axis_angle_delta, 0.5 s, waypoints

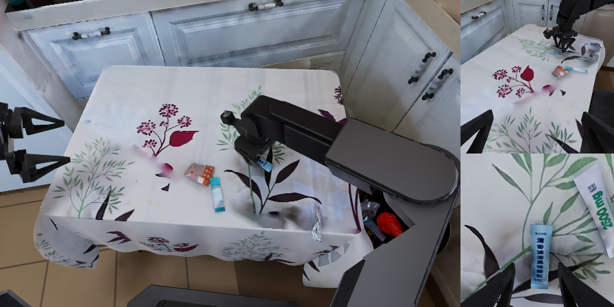R 606 -75 28, 0 2 -100, 85 -53 -1, 49. L 502 333 195, 46 -79 -42, -87 -50 0, 99. Base. Camera 208 -78 677, 52 9 -85, 11 -99 -4

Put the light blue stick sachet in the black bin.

right position: 0.0 -0.2 -2.0; rotation: -0.98 -0.06 0.21 0.8; gripper: 4.9
left position: 0.0 0.0 0.0; rotation: -0.41 -0.80 -0.44 0.1
base: 0.0 0.0 0.0
